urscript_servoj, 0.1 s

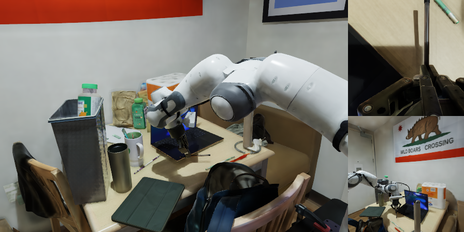R joints 16 66 -20 -60 3 110 -48, 703 -20 43, -23 -28 -93, -77 64 0, 7. Camera -93 531 621, 80 -48 -36, -53 -85 -4
servoj([0.2716, 1.1558, -0.3561, -1.0460, 0.0496, 1.9124, -0.8445])
rq_move(236)

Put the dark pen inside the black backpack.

servoj([0.2783, 1.1238, -0.3635, -1.0644, 0.0378, 1.8865, -0.8527])
rq_move(255)
